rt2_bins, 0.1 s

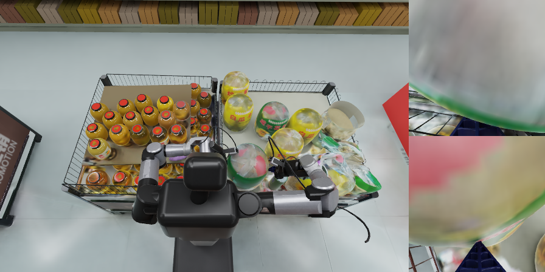R 272 -417 252, 25 55 -80, 92 -39 2, 0. L 322 -164 244, 8 -54 -84, -99 -16 0, 0. Camera -184 -25 1480, 49 1 -87, 2 -100 0

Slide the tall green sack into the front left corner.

0 127 129 128 128 128 129 255 129 128 128 128 128 128 255
